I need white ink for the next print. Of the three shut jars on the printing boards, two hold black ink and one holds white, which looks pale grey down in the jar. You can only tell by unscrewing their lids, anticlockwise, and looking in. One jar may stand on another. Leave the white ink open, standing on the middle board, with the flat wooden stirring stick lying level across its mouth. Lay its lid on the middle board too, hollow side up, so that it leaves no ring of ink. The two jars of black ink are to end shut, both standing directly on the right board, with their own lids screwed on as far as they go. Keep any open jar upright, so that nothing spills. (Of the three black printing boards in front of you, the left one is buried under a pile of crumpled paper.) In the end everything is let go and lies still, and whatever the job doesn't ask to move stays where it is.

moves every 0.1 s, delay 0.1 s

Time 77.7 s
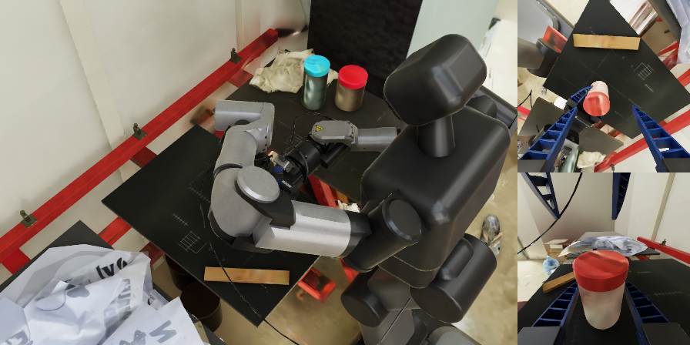C553 R496803445432510427427501568071e610781492 L494776440500600500400500497101e494692376

R496506488500497501490
R498508490
R497505492499498500490
R498503493e492495504
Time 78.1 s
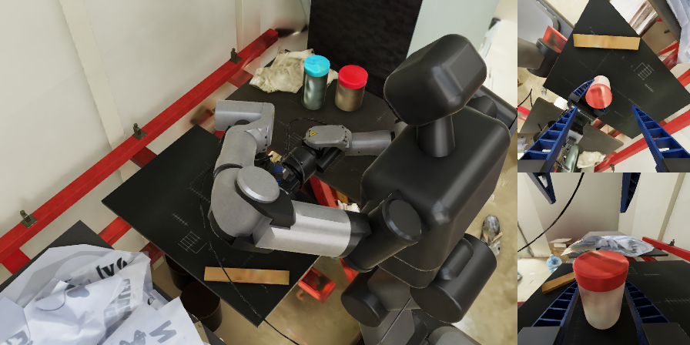C553 R495806440435510425424500565071e605780490 L494776440500600500400500497101e494692376

R498502494e493495506
R499506497
R499506499
R499504499
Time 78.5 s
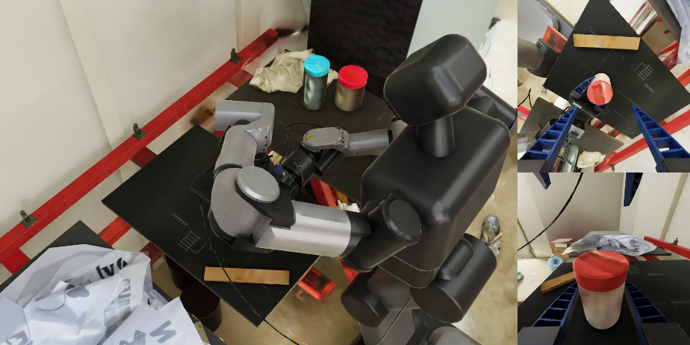C553 R495808439436510424424500565071e604779491 L494776440500600500400500497101e494692376

R499501498
hold
R499497499e497497503
R499497499e497497503
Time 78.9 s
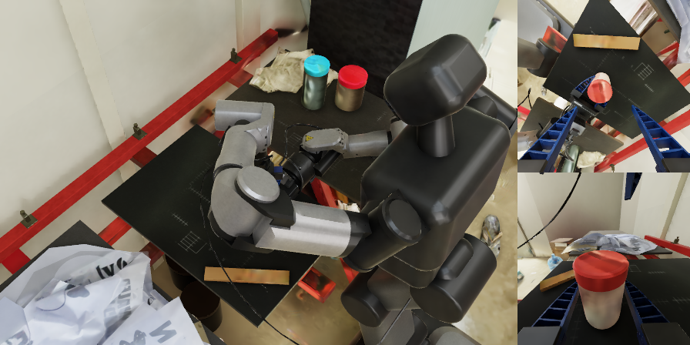C553 R494809439436510424424501565071e603779490 L494776440500600500400500497101e494692376

hold
hold
hold
hold
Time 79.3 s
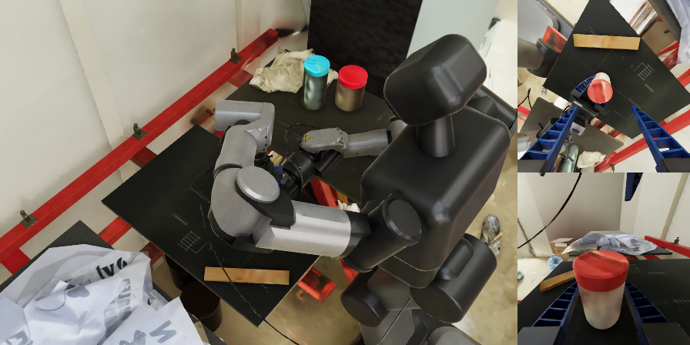C553 R494809439436510424424500565071e603779491 L494776440500600500400500497101e494692376

hold
hold
hold
hold
